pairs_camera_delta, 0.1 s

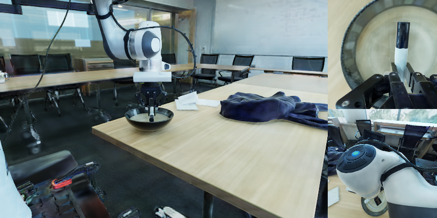R -50 15 826, 1 95 30, -100 2 -3, 18. Camera 321, 0 -96 -29

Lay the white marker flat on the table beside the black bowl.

position x=+3 y=-27 z=-20 rotation rx=-0.8 ry=-0.4 rz=+1.0 grip=-18
